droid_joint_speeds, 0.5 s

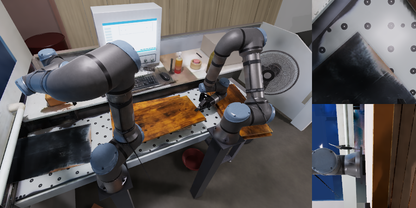R joints -103 -135 -125 -99 151 -88, 261 -305 113, -27 96 -2, 0 -2 -100, 14. L joints -58 -88 -114 -68 90 77, 450 479 310, 0 0 -100, -71 -71 0, 53. Camera -390 272 978, 67 -27 -70, -37 -93 0

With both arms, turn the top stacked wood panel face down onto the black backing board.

[0.11, 0.49, -0.28, 0.22, 0.11, 0.45, 1.00, 0.00, 0.00, 0.00, 0.00, 0.00, 0.00, 0.40]
